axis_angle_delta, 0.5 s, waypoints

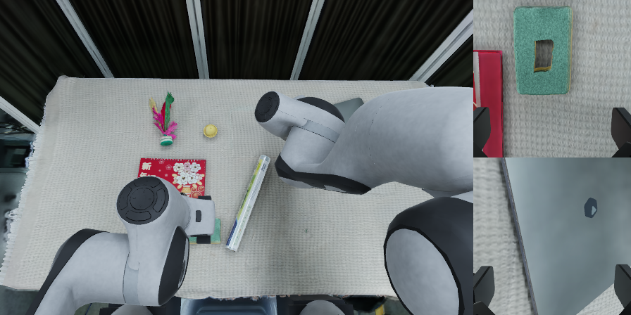R 489 -294 95, 7 -63 -77, 10 -77 63, 85. L 246 104 149, 1 0 -100, -100 0 -1, 85. Camera 156 -15 849, 37 -2 -93, -2 -100 1

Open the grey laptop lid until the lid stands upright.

right position: 1.2 -1.9 -1.0; rotation: -0.74 -0.19 0.64 9.8; gripper: 8.5
left position: 0.0 0.3 0.1; rotation: -0.19 0.80 -0.57 0.4; gripper: 8.5
